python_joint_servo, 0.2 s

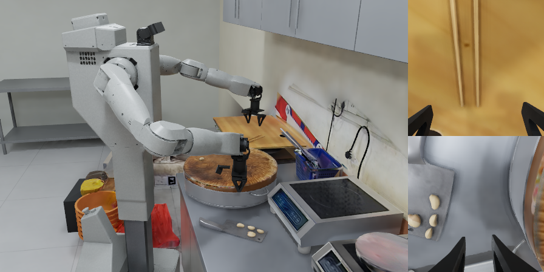R joints -63 -51 88 97 35 38 67, 546 -200 149, 1 0 -100, 0 100 0, 27. L joints 66 64 -82 -62 -16 -42 67, 617 593 201, 0 -3 -100, -76 65 -2, 89. Camera 563 -1684 935, -11 93 -34, 99 12 0
right.servo_j([-1.096, -0.888, 1.544, 1.685, 0.611, 0.669, 1.172])
right.gripper.move(0.027)
left.servo_j([1.153, 1.116, -1.431, -1.079, -0.288, -0.725, 1.170])
left.gripper.move(0.089)

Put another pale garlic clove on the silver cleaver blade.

right.servo_j([-1.109, -0.871, 1.551, 1.752, 0.590, 0.657, 1.219])
right.gripper.move(0.028)
left.gripper.move(0.090)
